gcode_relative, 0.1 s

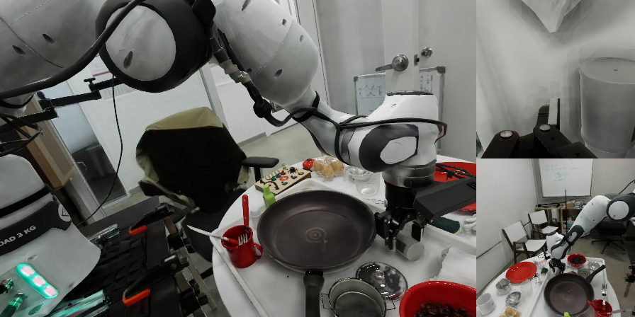R 664 -192 29, -7 1 -100, -98 18 7, 64. Camera 244 -473 498, 30 89 -35, 87 -40 -28

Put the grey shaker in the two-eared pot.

G91 G1 X0.0 Y0.0 Z0.0 A0.0 B0.0 C0.0 S64.3
